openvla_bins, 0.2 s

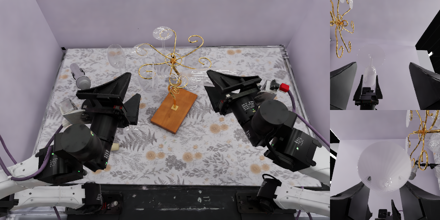R 121 -78 633, -35 -81 47, -1 50 86, 46. L -85 -52 593, 16 -87 46, -15 -48 -86, 89. Camera 934, -3 -52 -86

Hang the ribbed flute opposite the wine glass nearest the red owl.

128 129 129 128 127 127 97 130 130 128 128 128 131 255
